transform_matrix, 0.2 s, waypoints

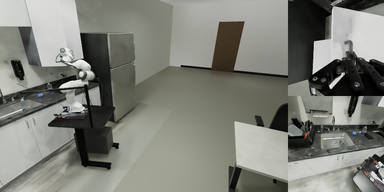R 194 -365 591, 45 -80 -40, 87 49 -2, 9. Camera -1179 1818 972, 10 -91 -39, -99 -11 0
matrix: -0.211 0.870 0.446 0.194 0.339 0.493 -0.801 -0.365 -0.917 -0.018 -0.399 0.591; gripper: 0.009

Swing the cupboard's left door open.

matrix: -0.148 0.895 0.421 0.195 0.306 0.446 -0.841 -0.258 -0.940 0.004 -0.340 0.596; gripper: 0.000
